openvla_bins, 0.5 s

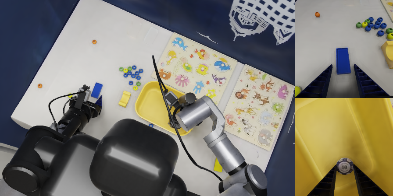R 125 74 1407, -17 5 98, 75 -64 16, 40. L -213 -14 1434, 32 -59 74, 92 38 -9, 52. Camera 1397, 0 -25 -97

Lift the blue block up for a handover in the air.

128 128 128 127 128 128 128 128 128 128 127 127 128 47
